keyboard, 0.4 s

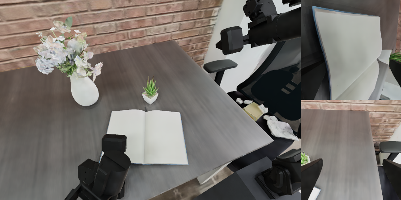R 250 222 431, -29 62 73, 93 0 38, 86. L -94 467 183, 0 58 81, 6 -81 58, 86. Camera 520, 1 75 66, 100 -1 0

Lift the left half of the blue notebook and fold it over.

L> d9 r17 s4 i5 e7 j5
